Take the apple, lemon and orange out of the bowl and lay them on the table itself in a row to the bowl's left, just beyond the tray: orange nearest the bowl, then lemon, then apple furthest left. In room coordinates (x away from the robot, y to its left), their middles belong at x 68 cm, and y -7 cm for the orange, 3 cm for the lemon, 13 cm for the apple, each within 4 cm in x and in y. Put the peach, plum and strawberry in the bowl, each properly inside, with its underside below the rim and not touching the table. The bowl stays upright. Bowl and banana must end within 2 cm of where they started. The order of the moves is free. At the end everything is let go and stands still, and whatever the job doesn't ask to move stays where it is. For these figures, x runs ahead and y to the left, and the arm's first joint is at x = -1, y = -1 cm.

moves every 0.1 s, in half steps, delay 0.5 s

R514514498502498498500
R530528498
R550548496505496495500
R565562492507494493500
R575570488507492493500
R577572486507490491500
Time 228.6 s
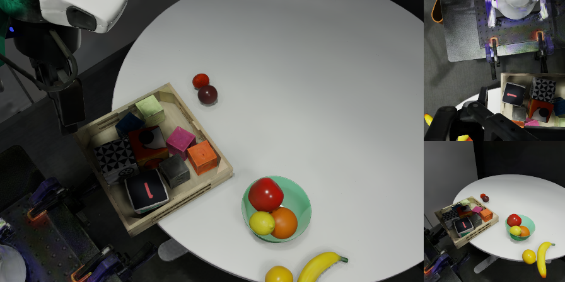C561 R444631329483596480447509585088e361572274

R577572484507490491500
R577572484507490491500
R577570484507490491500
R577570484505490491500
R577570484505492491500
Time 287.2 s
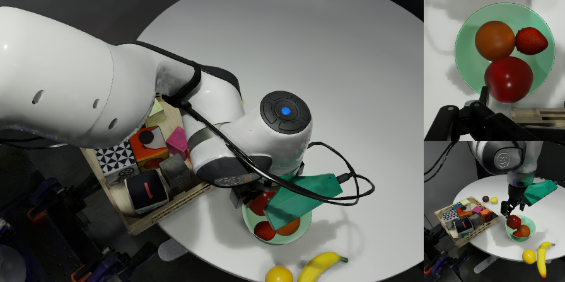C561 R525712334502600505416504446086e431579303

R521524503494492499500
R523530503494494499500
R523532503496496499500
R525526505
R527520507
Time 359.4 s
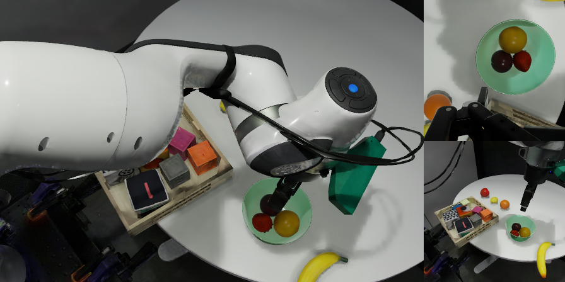C561 R534698332493600505445500417088e436582293

hold
hold
hold
hold
hold
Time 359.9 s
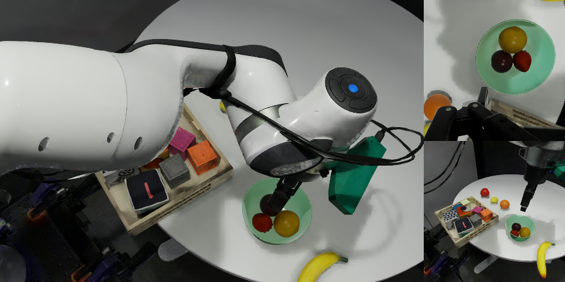C561 R534698332493600505445500417088e436582293

done
